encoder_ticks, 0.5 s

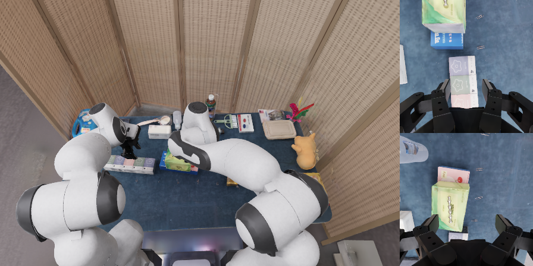R joints 30 -2 -1 -131 10 132 67, 448 20 238, -1 14 -99, -100 -1 1, 85. L joints 56 -3 -47 -137 -21 129 75, 472 270 194, -3 -26 -97, -99 14 -1, 48. Camera -89 -22 1199, 56 -2 -83, 0 -100 2
2388,2020,2038,553,2159,3554,2811,85,2680,2018,1511,489,1807,3518,2906,48

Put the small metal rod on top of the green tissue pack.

2394,2023,2033,554,2158,3555,2811,85,2680,2018,1511,489,1807,3518,2906,48
